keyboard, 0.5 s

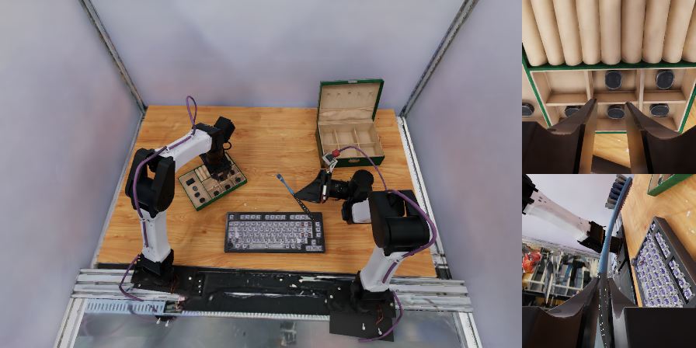R 96 804 403, -98 -2 19, 5 95 32, 9. L -173 908 536, -13 98 18, 85 2 52, 26. Camera 954, -2 86 51, 100 3 0

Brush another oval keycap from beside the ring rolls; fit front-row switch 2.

R> x9 L> w1 x1
